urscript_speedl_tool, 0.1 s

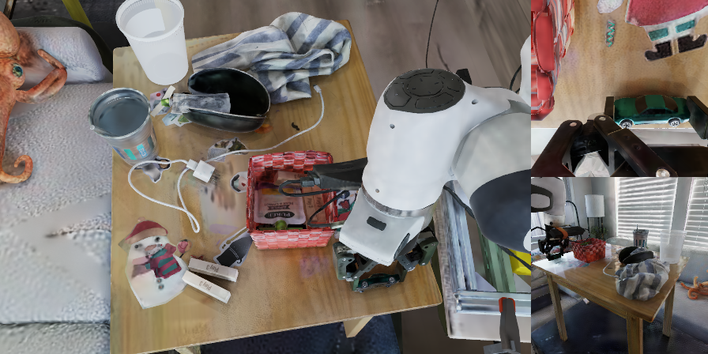R 162 644 148, 5 95 -29, 99 0 16, 69. Camera 660, -1 89 45, 100 1 0

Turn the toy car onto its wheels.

speedl(in_tool([-0.013, 0.001, -0.069, -0.02, 0.71, 0.01]), a=5)
rq_move(172)
